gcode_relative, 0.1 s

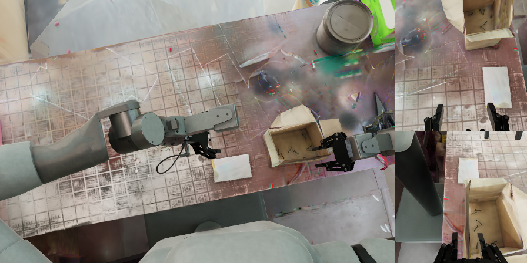R 195 -282 78, 0 71 -71, 100 0 0, 31. L 288 -41 91, -1 -57 -82, -100 2 0, 70. Camera 151 19 961, 17 -3 -98, -17 -99 0

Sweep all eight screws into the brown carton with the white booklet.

T1 G91 G1 X0.6 Y0.3 Z11.6 A0.0 B0.0 C0.0 S36.7
T2 G91 G1 X0.0 Y0.0 Z0.0 A0.0 B0.0 C0.0 S70.2
